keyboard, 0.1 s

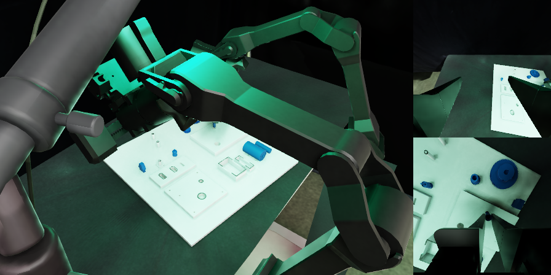R 23 594 818, -19 98 7, 36 0 93, 9. L -163 363 478, -62 62 48, 60 -2 80, 86. Camera 652, 0 63 78, 100 0 0

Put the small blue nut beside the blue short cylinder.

R> f1 x9
